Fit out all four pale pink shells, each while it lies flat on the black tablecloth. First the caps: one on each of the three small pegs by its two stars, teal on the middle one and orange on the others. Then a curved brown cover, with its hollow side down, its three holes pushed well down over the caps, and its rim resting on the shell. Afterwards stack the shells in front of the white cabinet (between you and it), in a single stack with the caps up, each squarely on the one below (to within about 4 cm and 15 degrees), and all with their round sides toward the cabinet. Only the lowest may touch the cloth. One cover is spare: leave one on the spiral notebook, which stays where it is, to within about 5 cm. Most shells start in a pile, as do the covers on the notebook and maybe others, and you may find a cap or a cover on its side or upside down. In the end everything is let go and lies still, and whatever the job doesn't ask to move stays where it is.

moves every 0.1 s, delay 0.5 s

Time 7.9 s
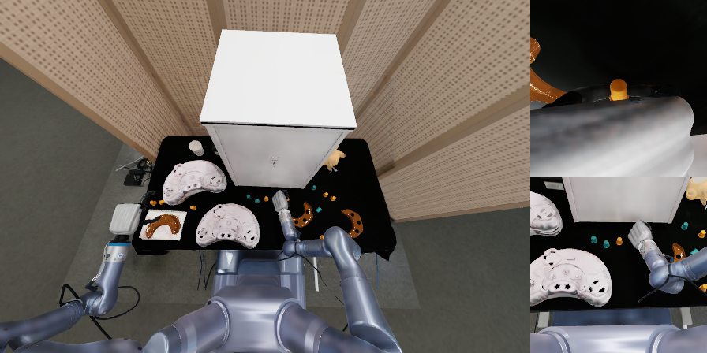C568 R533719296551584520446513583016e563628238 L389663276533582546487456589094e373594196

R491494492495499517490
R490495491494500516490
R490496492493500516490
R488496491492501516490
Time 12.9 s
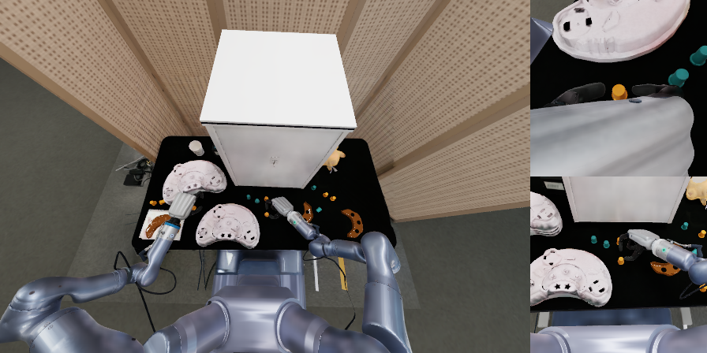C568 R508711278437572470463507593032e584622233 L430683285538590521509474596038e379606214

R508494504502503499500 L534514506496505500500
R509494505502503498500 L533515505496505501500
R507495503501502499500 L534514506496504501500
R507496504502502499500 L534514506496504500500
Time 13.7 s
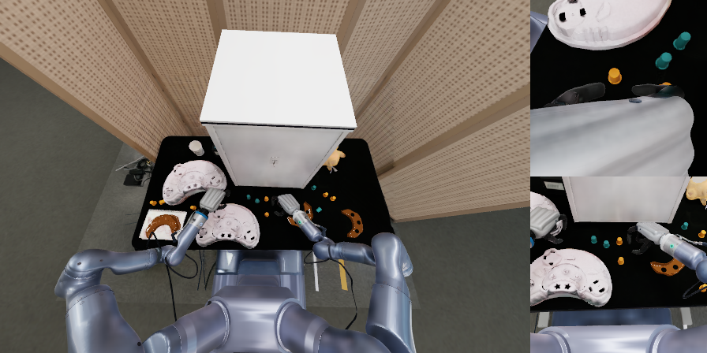C568 R516705282439577479470502595032e588618232 L456695290538592505523485596038e391614228

R504498502 L534515505496504501500
R503498501501502500500 L532515505497504502500
R502499501 L521509502498502501500
R501499501 L516508501498501501500
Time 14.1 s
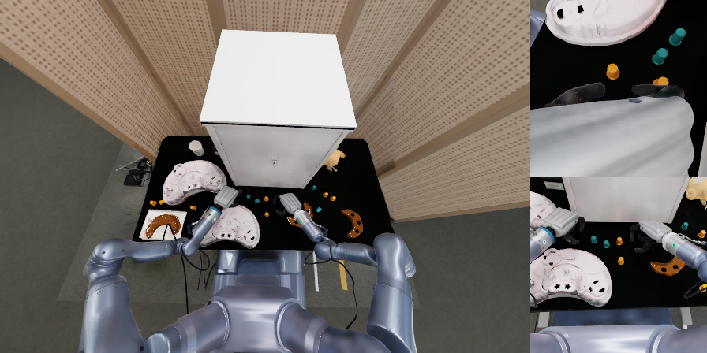C568 R518704283440578482472500596033e589617232 L470701293537593497529491595038e400617235

R500500500 L515510503498501501500
R501500500 L518510502498502501500
L514508501
L512506501
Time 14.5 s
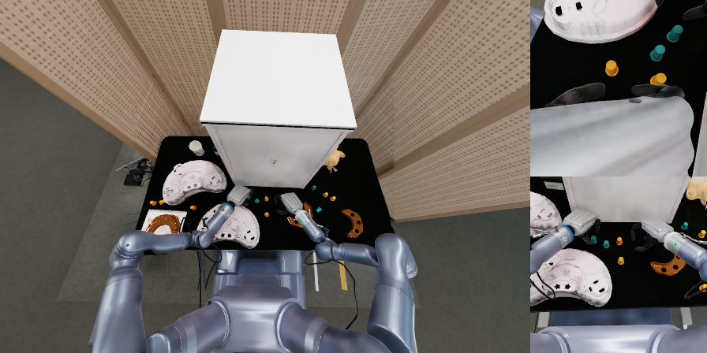C568 R519703284441579484473499596033e590616231 L482707295534593491534496594038e410621239

L509505501499501500500
R501500500 L508504501
L506503501
R501499500 L505505499
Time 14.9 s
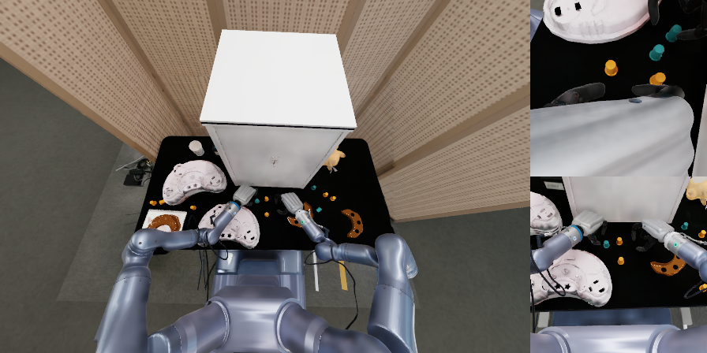C568 R519703284440579484473499596033e590617231 L487711296533594489535499594038e416623241

L503506500500501501500
L503507499
L502504499
L501502498
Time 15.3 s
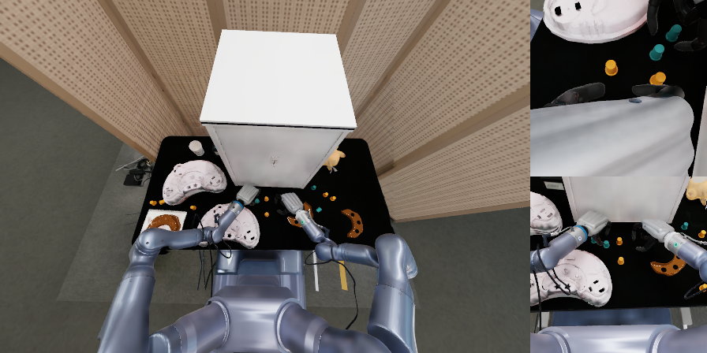C568 R519703284440579484473499596033e590617231 L491713296532594488536500593038e419624241

hold
hold
L501504500
L501507499
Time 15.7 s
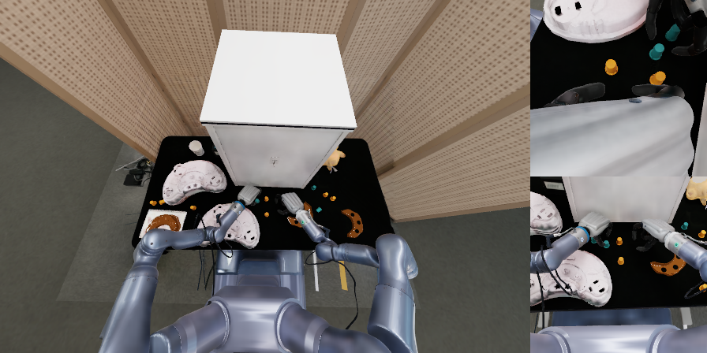C568 R520703284440579484473499596033e590616231 L491715296532594488537500593038e421626241

L501508498
L500509498
L500507499
L500507498
L500507499
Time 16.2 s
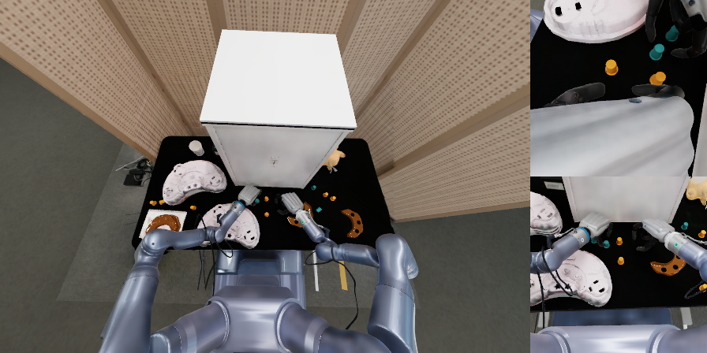C568 R520703284440579484473499596033e590616231 L492716297532594488537500593038e421626241

L500507499
L500504499
L500502499
hold
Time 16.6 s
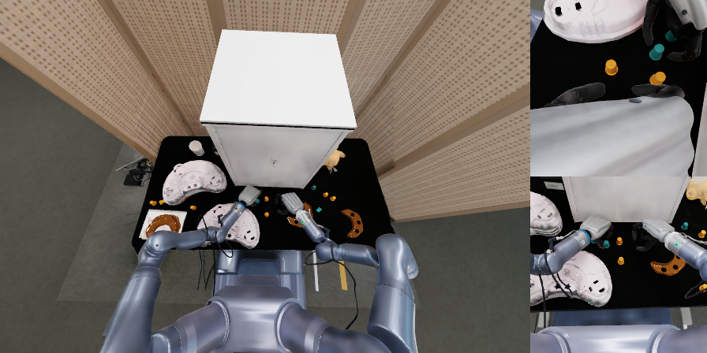C568 R520703284440579484473499596033e590616231 L492719296532594488537500593038e423628240

hold
hold
L500501499499500500464
L500501499499500500464
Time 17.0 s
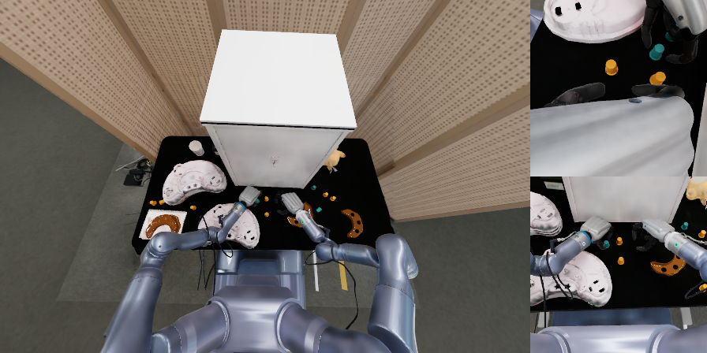C568 R520703284440579484473499596033e590616231 L492720296531594488537500593038e423630239

L500500500500500500488
L500500500500500500488
L500500500500500500488
hold
hold
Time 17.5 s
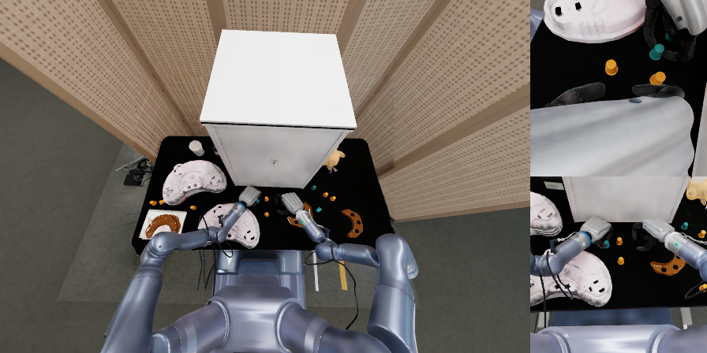C568 R520703284440579484473499596033e590617231 L492721296531594487537500593016e423629239

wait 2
R496503505501501499500 L499493500
R492506510502502499500 L498486500
R483509515504502499500 L487480496
R479511519505503498500 L476479491
R481509515503503499500 L475486492
R485508512503503499500 L475489490500499499490
R487509512504503497500 L473489484
R485509512504503497500 L469489482
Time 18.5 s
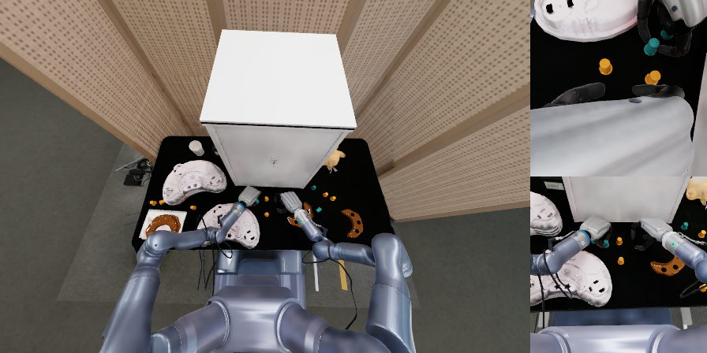C568 R518705287441580487475497597033e587619232 L491717295531594487538501593016e420627240

R489505507502502499500 L480492490
R492505505502502498500 L481494488
R492507508503502497500 L477493481
R488507508503502498500 L471494477
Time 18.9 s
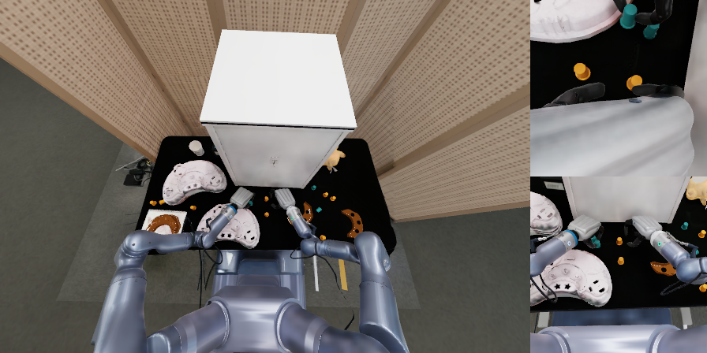C568 R512709293443582495480492598033e579626233 L482711290533594486537501593016e410621239

R493504504 L482496487
R496503501 L483498486
R499503502501501499500 L481497480
R497503500 L478499479
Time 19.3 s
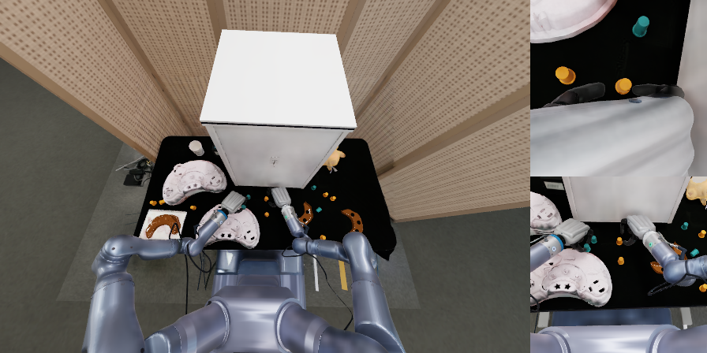C568 R508712296446584500483489598033e573630233 L473708283533594486537500593016e402618236

R496503500 L483498484
R498502501 L491498492
R498501500 L493500493
R497501499 L493502492
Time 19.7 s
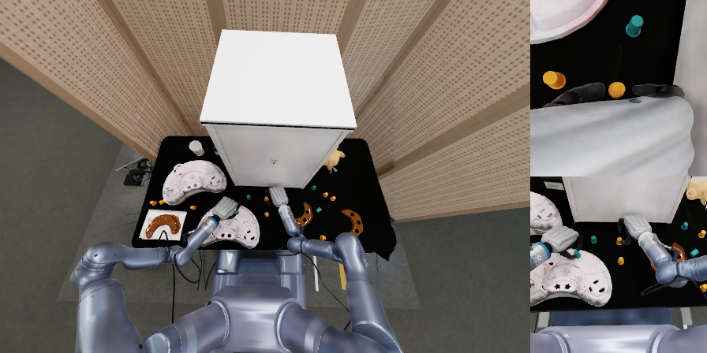C568 R507713298448585503484487598033e569633233 L465706276533594487537500593016e394615231

R497502499 L492503491
R497502499500500499500e493499504 L493502494
R498502500e494498504 L494501495
L494501495
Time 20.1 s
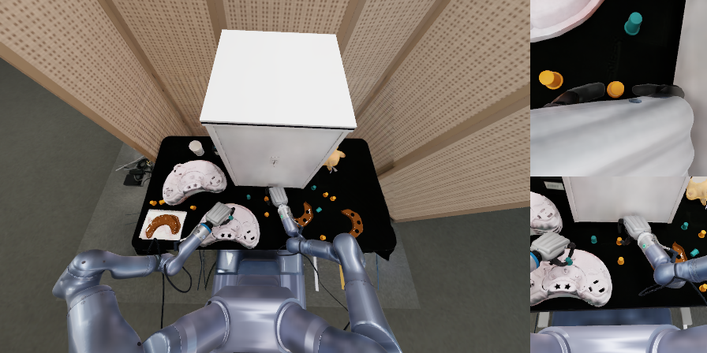C568 R507714299448585504485486598033e567634232 L459706270532594487537501593016e390614227

L495501496
R499502500 L496503498
R499502500 L497505499
R499502499 L500503499
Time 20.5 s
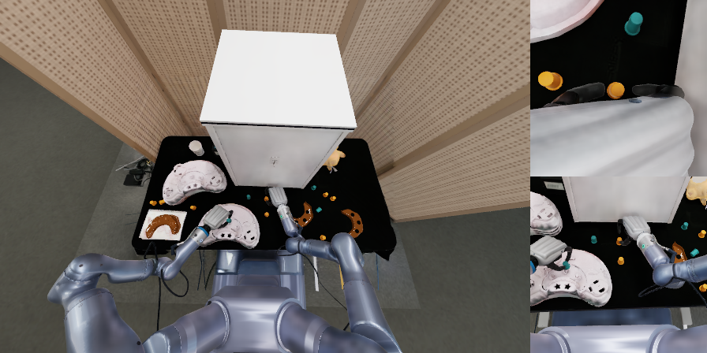C568 R506715299449586504485486598033e566634233 L456707267533594486537501593016e388615224

hold
hold
hold
hold
